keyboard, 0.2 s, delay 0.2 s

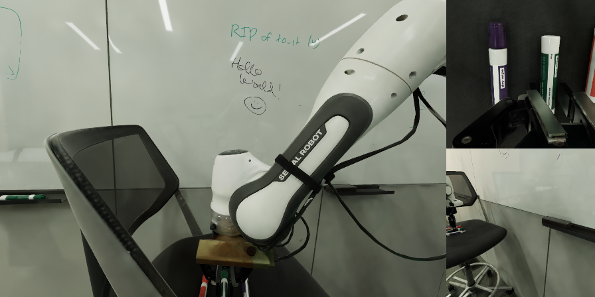R 23 410 390, 0 100 0, -100 0 5, 30. Camera 403, 1 15 99, 100 -5 0

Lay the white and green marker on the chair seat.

> r38 w1 z44
